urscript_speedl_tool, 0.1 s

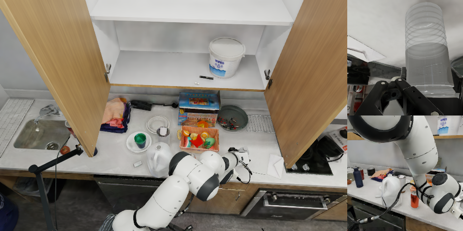R 444 1263 714, 56 64 52, -68 0 73, 65. Camera 1374, 0 77 63, 100 0 0

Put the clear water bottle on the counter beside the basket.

speedl(in_tool([0.000, 0.000, 0.000, 0.00, 0.00, 0.00]), a=5)
rq_move(116)
